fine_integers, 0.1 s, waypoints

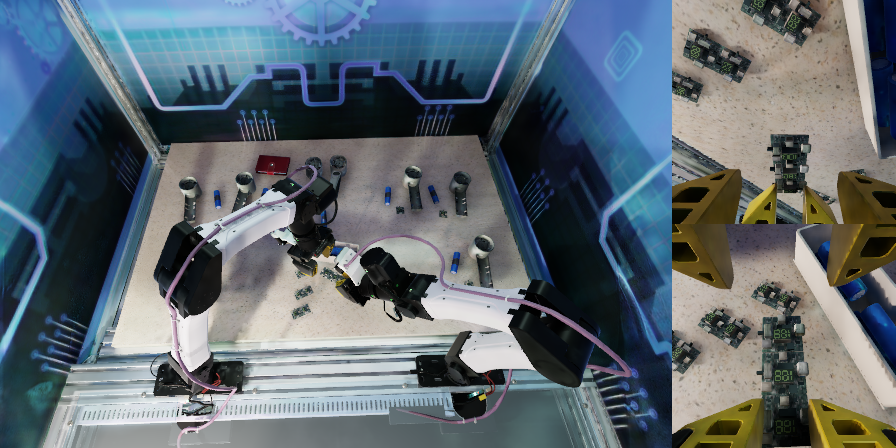R 210 -39 74, 43 61 -67, 82 -58 0, 24. L 247 19 102, -18 -24 -96, 82 -57 -1, 52. Camera -147 -8 901, 54 -2 -84, -3 -100 0
20973,-3903,7407,-22793,-11836,-10209,2435,24734,1918,10207,26425,13904,-4046,5213

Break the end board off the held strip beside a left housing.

20941,-3933,7367,-22731,-11933,-10050,1422,24992,1215,9153,26448,13946,-4049,5212
